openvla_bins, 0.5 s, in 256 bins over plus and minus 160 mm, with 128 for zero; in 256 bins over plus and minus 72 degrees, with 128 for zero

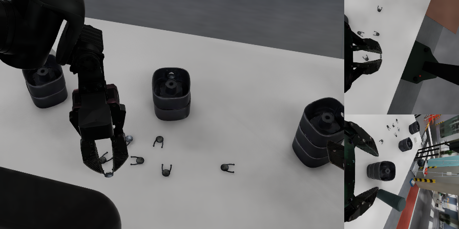R 322 30 965, -35 -28 89, 90 -35 25, 94. L -120 96 959, 5 78 62, -99 14 -10, 20. Camera 951, 0 -56 -83

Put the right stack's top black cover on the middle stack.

125 128 137 128 128 128 255 127 128 128 128 128 128 0
